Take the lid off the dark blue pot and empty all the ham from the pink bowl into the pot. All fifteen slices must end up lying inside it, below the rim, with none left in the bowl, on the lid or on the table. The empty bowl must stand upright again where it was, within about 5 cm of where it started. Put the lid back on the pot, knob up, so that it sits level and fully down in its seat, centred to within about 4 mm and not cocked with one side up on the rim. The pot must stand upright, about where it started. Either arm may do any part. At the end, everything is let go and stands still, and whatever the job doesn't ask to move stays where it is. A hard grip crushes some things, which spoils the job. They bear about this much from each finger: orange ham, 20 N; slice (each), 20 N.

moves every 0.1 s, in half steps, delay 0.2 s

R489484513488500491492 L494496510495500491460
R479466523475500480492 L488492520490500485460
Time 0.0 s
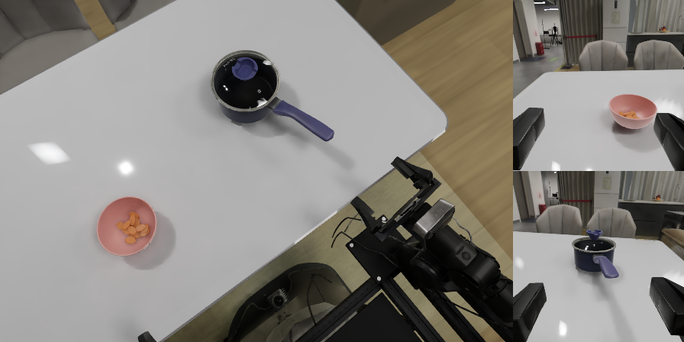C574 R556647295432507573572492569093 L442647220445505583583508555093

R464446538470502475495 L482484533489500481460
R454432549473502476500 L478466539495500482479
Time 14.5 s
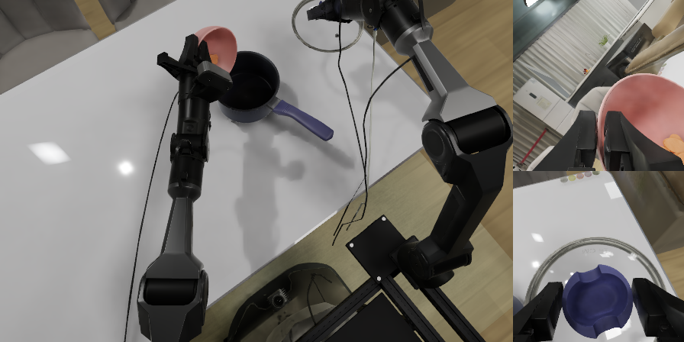C574 R541647394477574563594499535059 L472636364503495600552585503005

R499504503 L565434485512502551496
R499504503 L565436485514502550496
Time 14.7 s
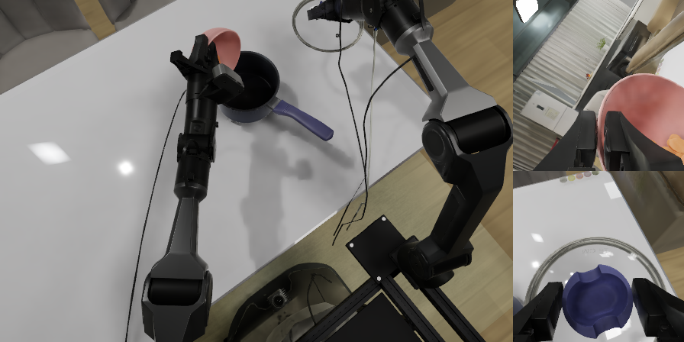C574 R541647394477574563594499535059 L477637363506495600539592503005

R498504501 L564440483514502550496
R498504501 L564444483514502550496
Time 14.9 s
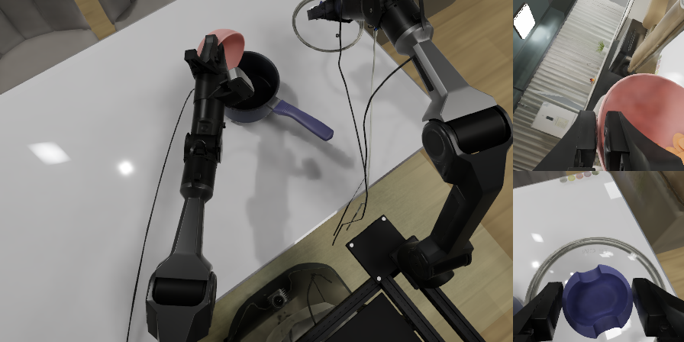C574 R541647394477574563594499535059 L481636363508495600525597503005

R498504501 L564448483514502550496
L564450483514502550496
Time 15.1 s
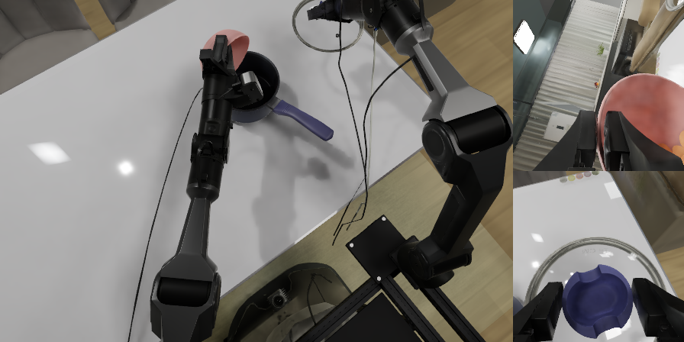C574 R541647394477574563594499535059 L486637363510495599510599504005

L546448484513502532496
L541448484513502527496
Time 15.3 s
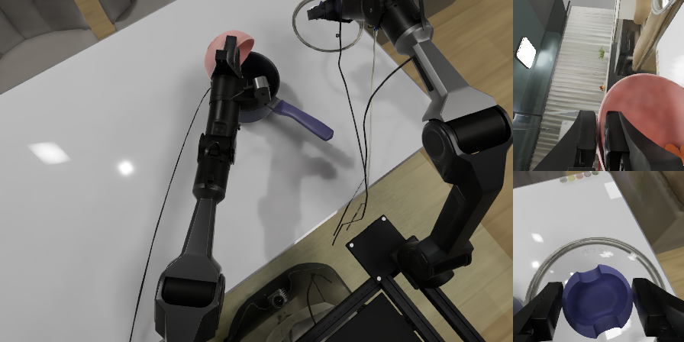C574 R541647394477574563594499535059 L490637362512495599496600505005

L538448486512502525496
L538450486513502527496
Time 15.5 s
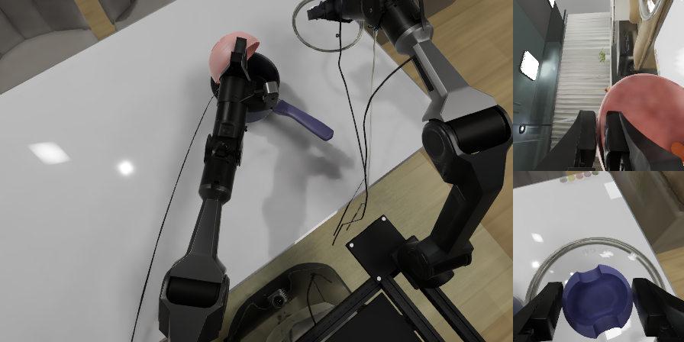C574 R541647394477574563594499535059 L493638362513496599487599506005

L531450485511502519496
L526448485510502515496
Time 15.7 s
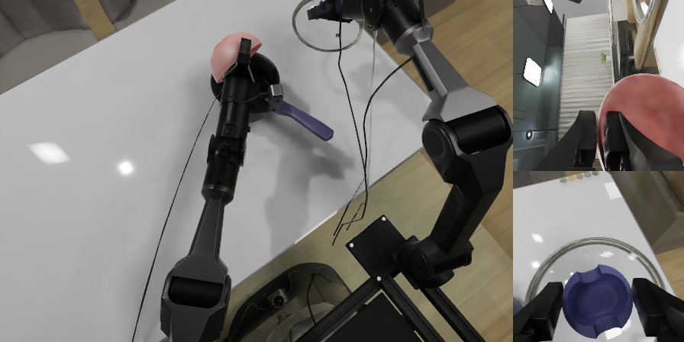C574 R540646395477574563594499535059 L495638362514496599479597507005

L524446486512502514496
L524448486512502514496
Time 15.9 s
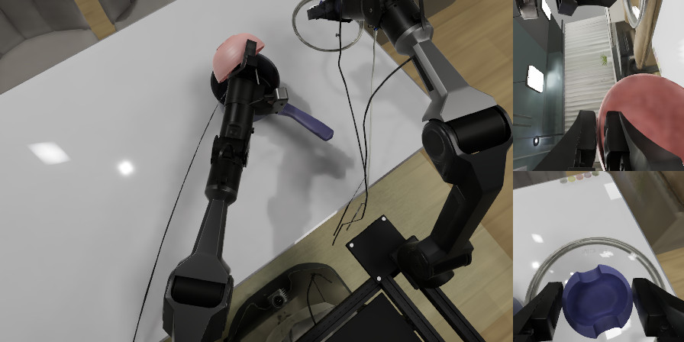C574 R540647395477574563594499535059 L497639362515496599474596508005

L526450485510502515496
L529448486510502515496
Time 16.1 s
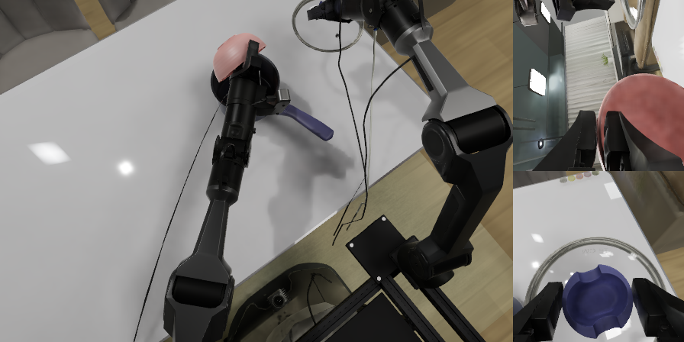C574 R540647395477574563594499535059 L498639362515496599469595508005

L526448485511502512496
L520448487511502508496
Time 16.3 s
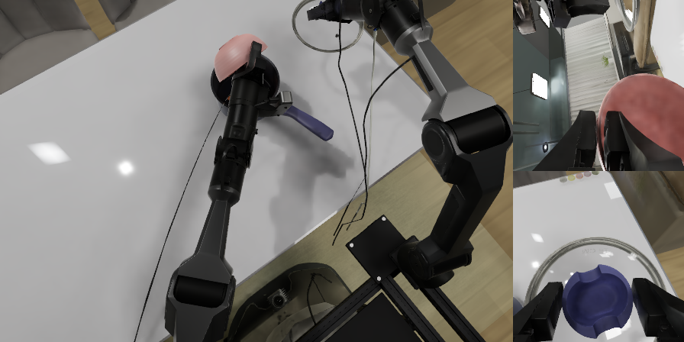C574 R540647395477574563594499535059 L499640361516497599464593509005

L514446488510502501496
L509444488509502500496
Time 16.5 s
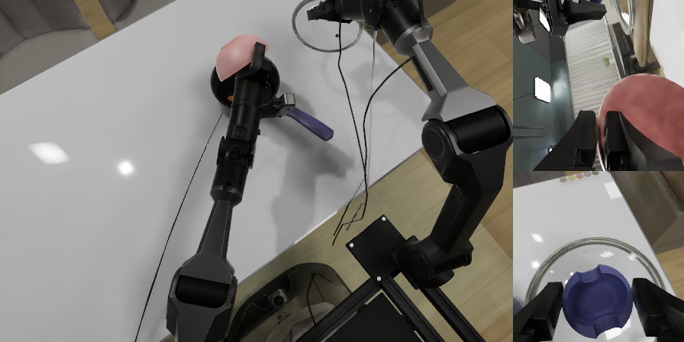C574 R540647395477574563594499535059 L501640361516497599461592509005

L509442488510502497496
L509442488510502497496
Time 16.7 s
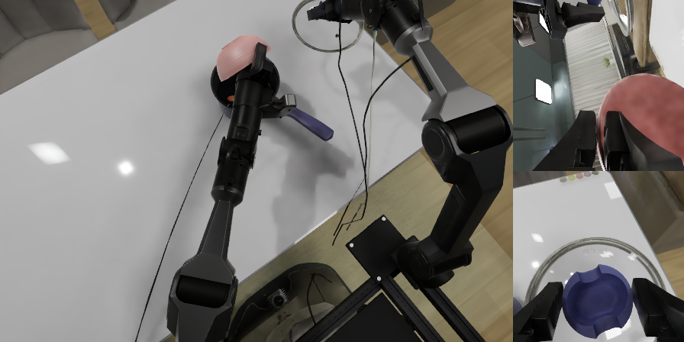C574 R540647395477574563594499535059 L501641361516497599461591509005

L509442488510502497496
L508446489510502497496
L506452490508500498496
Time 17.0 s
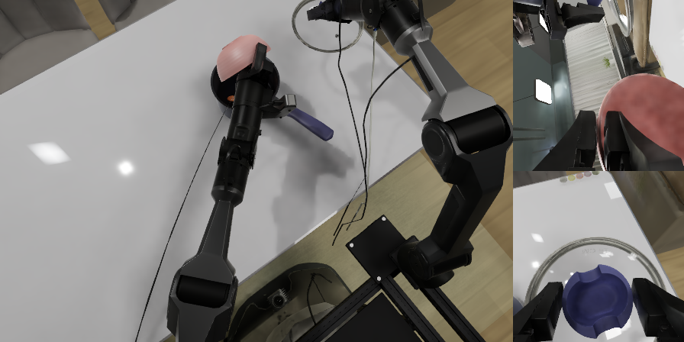C574 R540647395477574563594499535059 L501640361517497599461591510005

L503466494
L501486497
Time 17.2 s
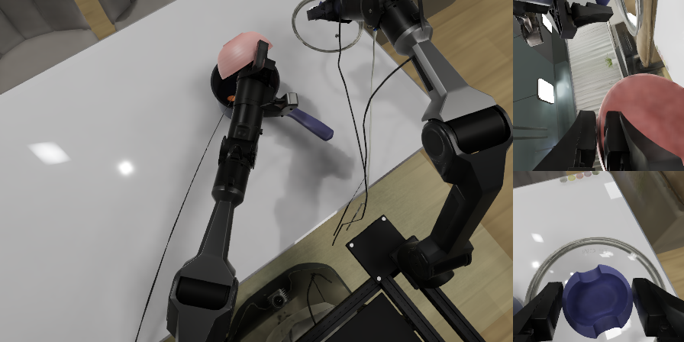C574 R540647395477574563594499535059 L502635360517494598461591512005

hold
L498504501
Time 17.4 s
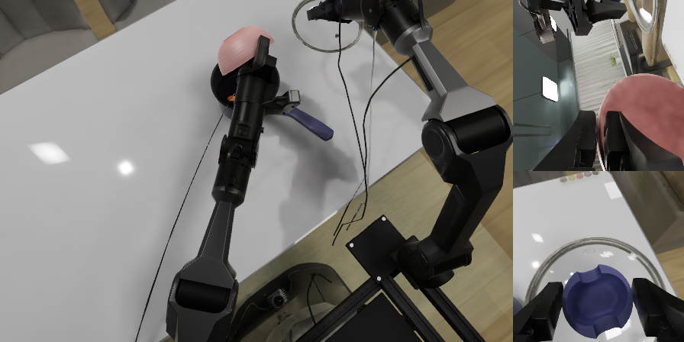C574 R540647395477574563594499535059 L502633360517493598462591513005

L498504501
L498504501
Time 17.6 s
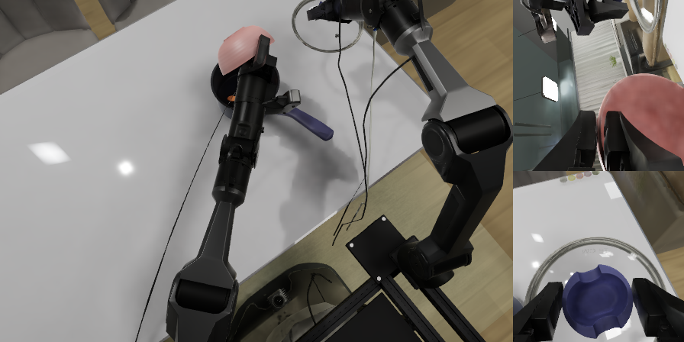C574 R540647395477574563594499535059 L502633360517493598462591513005

L498504501
L498504501
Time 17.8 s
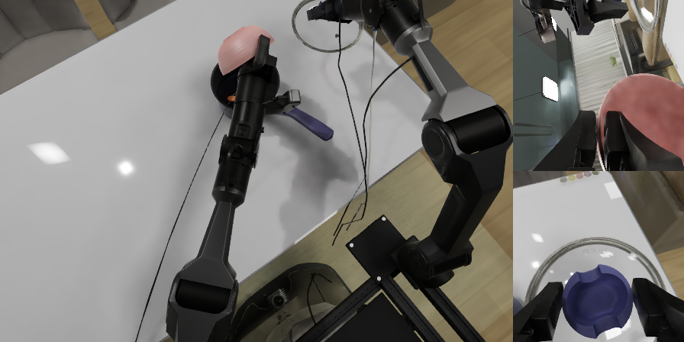C574 R540647395477574563594499535059 L502633360517493598462591513005

L500504500
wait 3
L477500492499498494496
L455494484498496488496
R497500499 L433486473498494480496
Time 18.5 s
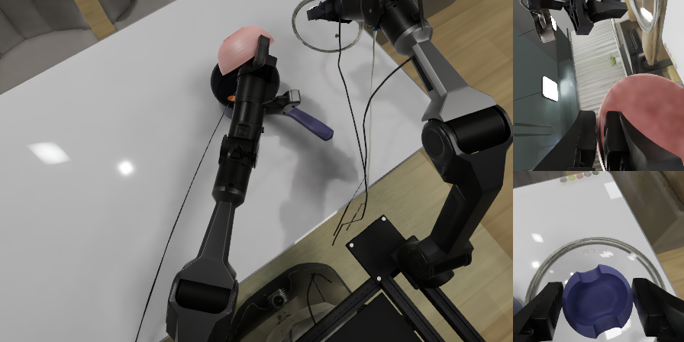C574 R540647395477574563594499535059 L502634360516493598462592513005

R495500498 L414476468499492478496
R492500498 L415474470501492477496
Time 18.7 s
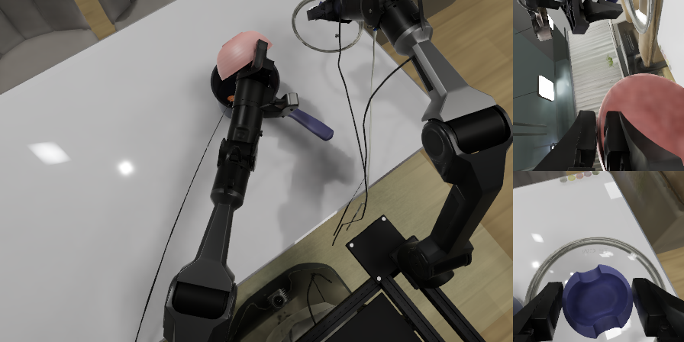C574 R540647395477574563594499535059 L499635358515495599466594510005

R488500495500498500490 L415476467501490477496
R483500494502496499490 L419484465498490476496
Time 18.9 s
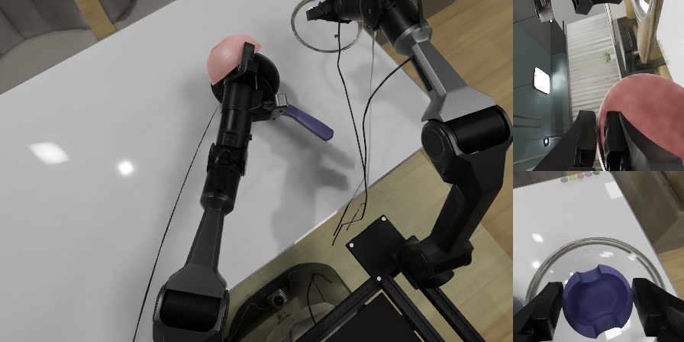C574 R539647394476574563594500535059 L491632355512494599472596509005

R480500493501494497490 L417488462497492474496
R485498494 L434494472497494479496
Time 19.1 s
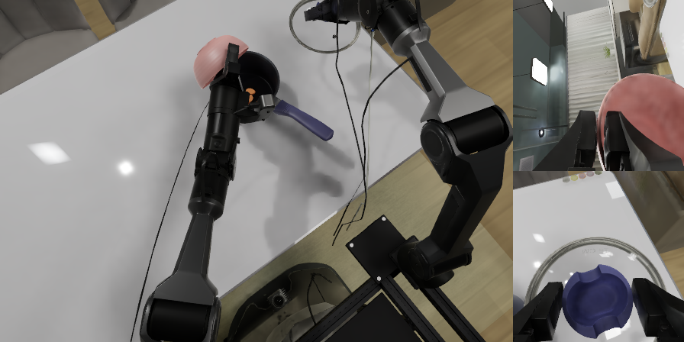C574 R538647394476574563593500536059 L486630352509494599477597508005

R483496494501494497490 L433496471498492476496
R479496491501494497490 L432500464496492477496
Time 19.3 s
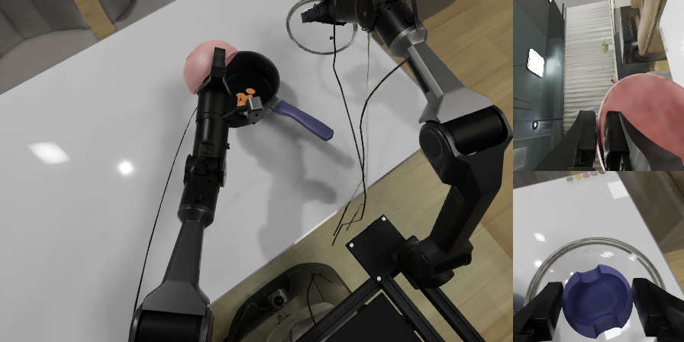C574 R536647393475574562593500537059 L479628349505494600484599506005

R473496488501492497490 L424502458496492472496
R478496489501494497490 L440504469496492477496
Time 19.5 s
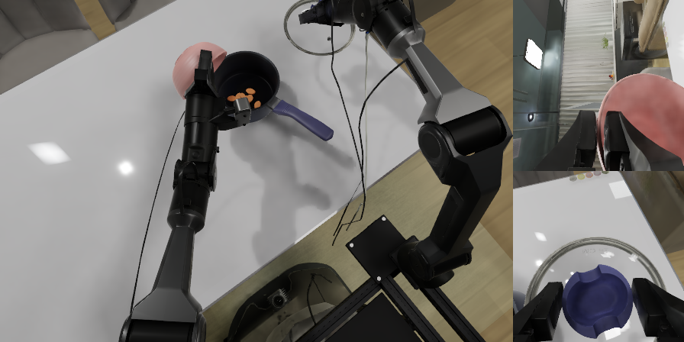C574 R535647392474574562592500538059 L475628346503495600489599505005

R475496489501492497490 L436504467496492477496
R472496486502492499490 L433510462495492475496
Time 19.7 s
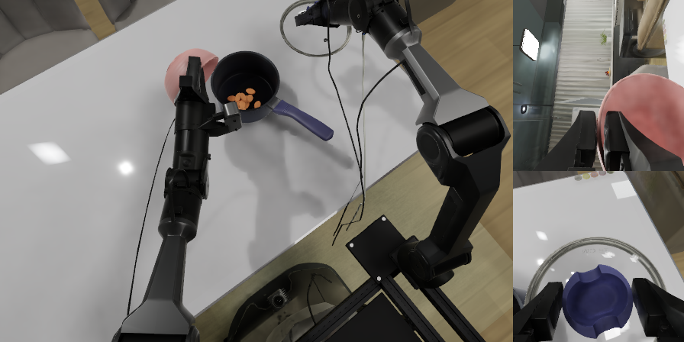C574 R532647391473574561592500540059 L469626342500495600496600505005

R465496483501490497490 L426514454494490469496
R473496488501492497490 L441514469496492477496
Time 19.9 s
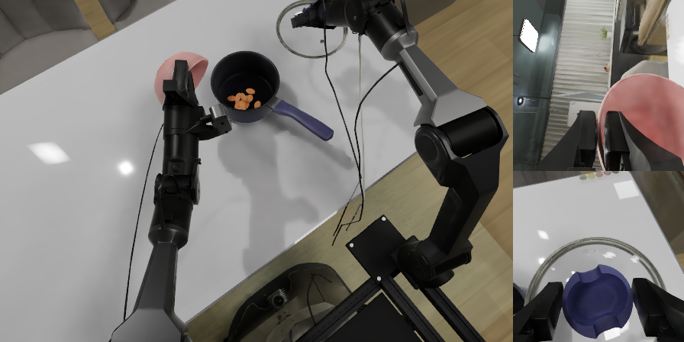C574 R530648390472574561591500542059 L465626339497496600502600504005

R468494483502492499490 L442516466496492477496
R464494481502490499490 L441522460496492472496
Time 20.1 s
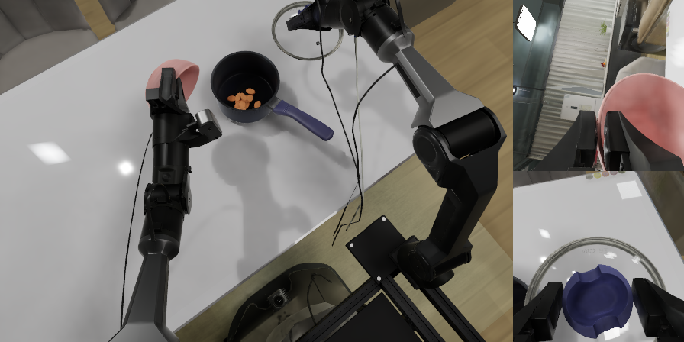C574 R527648389470574560590500544059 L459625335494497600510599503005

R458494478502490499490 L436526455494490469496
R450494473501488497490 L431528449493488467496
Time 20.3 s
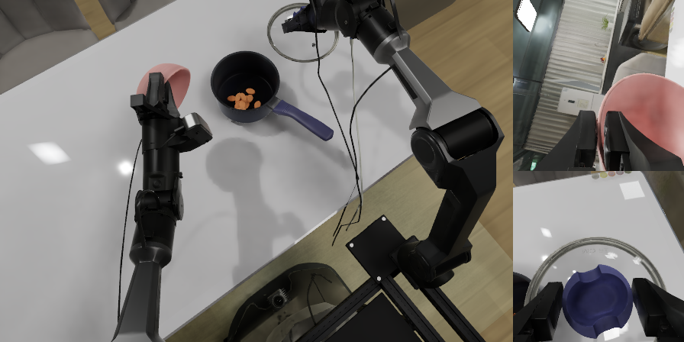C574 R524648388469574559589500546059 L456625332492498600516599503005

R449494469502486499490 L430532448494488464496
R455494472502488499490 L439534452493490467496
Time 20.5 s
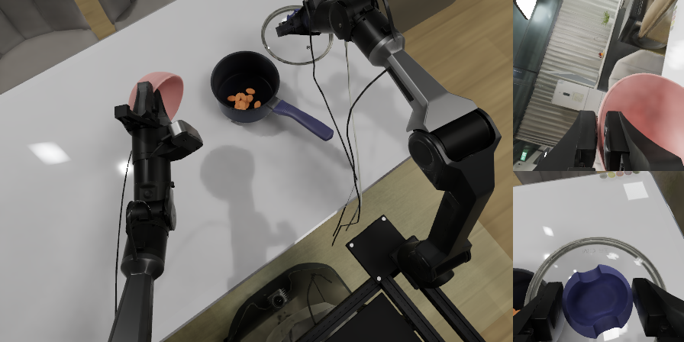C574 R520648386467574558587500549059 L451624327488499599524597504005

R454496471502488499490 L439540452494488464496
R450498468503486498490 L440544449493488463496
